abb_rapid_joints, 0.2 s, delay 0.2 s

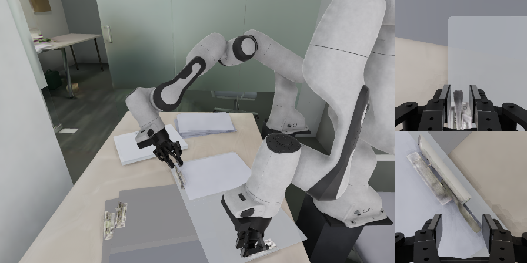R joints 9 60 25 -67 3 105 -83, 569 84 42, -47 24 -85, 75 -39 -53, 40. L joints 14 6 9 -161 -19 176 -21, 370 470 54, 16 5 -99, 30 -95 0, 20. Camera 508 851 636, -3 -86 -50, -100 4 0
T_ROB_R: MoveAbsJ [9.3,60.3,25.5,-67.0,3.2,104.6,-82.8], vmax, fine, tool0;
T_ROB_R: g_MoveTo 40.2;
T_ROB_L: MoveAbsJ [13.7,5.5,8.7,-160.6,-19.5,175.6,-21.0], vmax, fine, tool0;
T_ROB_L: g_MoveTo 20.0;

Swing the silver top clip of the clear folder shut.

T_ROB_R: MoveAbsJ [9.9,57.3,26.7,-67.7,3.7,103.1,-80.4], vmax, fine, tool0;
T_ROB_R: g_MoveTo 40.0;
T_ROB_L: g_MoveTo 20.2;
